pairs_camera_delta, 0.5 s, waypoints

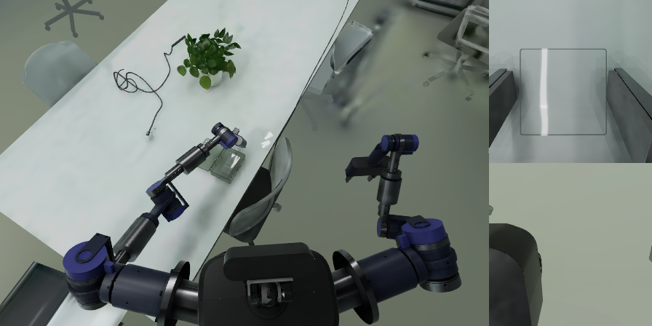R 502 72 1274, 3 45 89, 100 -6 -1, 90. L -40 -110 1500, 23 10 97, 87 43 -25, 51. Camera 1286, -2 -47 -88

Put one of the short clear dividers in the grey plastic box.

R: position x=+2 y=+1 z=+0 rotation rx=-0.1 ry=+0.1 rz=+0.0 | L: position x=+0 y=-21 z=-51 rotation rx=-0.1 ry=-0.1 rz=+0.1 grip=-6
